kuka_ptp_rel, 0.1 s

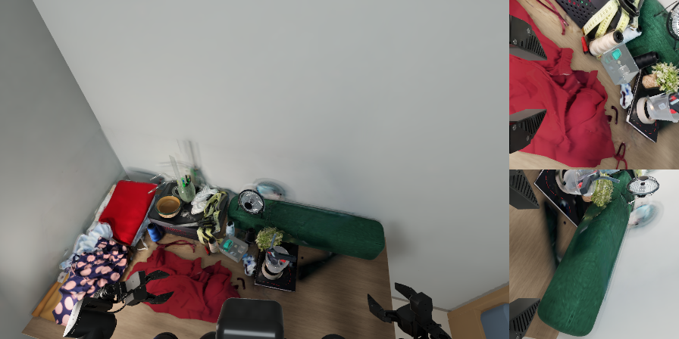R joints 25 -21 -76 -154 1 73 96, 271 -454 279, 77 29 -57, 38 -92 4, 108. L joints 54 40 55 -135 17 19 -69, 280 344 142, 44 -55 -71, -87 -45 -18, 65. Camera -60 -18 1243, 67 3 -74, 6 -100 1

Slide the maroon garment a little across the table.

L: PTP_REL {A1 0.80, A2 1.98, A3 -0.64, A4 1.15, A5 -1.57, A6 -2.11, A7 -1.39}
L: GRIP(55.3)
